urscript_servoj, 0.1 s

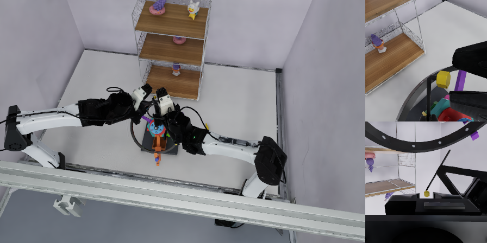R joints 72 85 64 17 36 3, 234 3 340, 81 59 -6, -59 81 1, 22. L joints -67 81 76 -28 -26 -10, 234 42 302, 71 -52 -49, -64 -76 -12, 2. Camera -390 -180 1202, 53 7 -84, 15 -99 1
servoj([1.2645, 1.4751, 1.1086, 0.3012, 0.6307, 0.0437]) # right
rq_move(198) # right
servoj([-1.1754, 1.4110, 1.3308, -0.4908, -0.4521, -0.1777]) # left
rq_move(249) # left

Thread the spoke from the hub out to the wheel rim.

servoj([1.2536, 1.5027, 1.1455, 0.2712, 0.6198, 0.0566]) # right
rq_move(201) # right
rq_move(255) # left
